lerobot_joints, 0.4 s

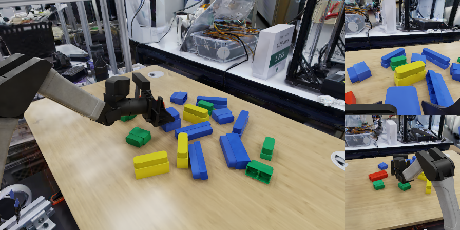R joints 25 123 72 37 30 6, 552 169 51, 97 -10 -21, -10 -99 1, 74. Camera 224 -397 468, 45 71 -54, 83 -55 -4
{"j1.pos": 25.1, "j2.pos": 123.4, "j3.pos": 72.4, "j4.pos": 36.8, "j5.pos": 30.4, "j6.pos": 6.5, "grip.pos": 100}

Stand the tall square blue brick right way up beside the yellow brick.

{"j1.pos": 26.3, "j2.pos": 114.5, "j3.pos": 69.6, "j4.pos": 39.1, "j5.pos": 32.1, "j6.pos": 7.0, "grip.pos": 100}
